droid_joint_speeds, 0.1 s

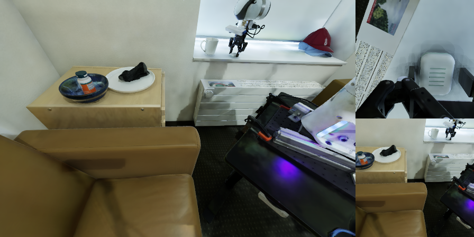R joints -37 56 1 -74 -1 131 66, 591 -443 12, -1 1 -100, 97 -24 -1, 64. Camera 157 572 353, 47 -50 -72, -69 -73 5

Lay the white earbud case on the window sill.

[0.00, -0.19, 0.00, -0.13, 0.00, -0.06, 0.00, 0.28]
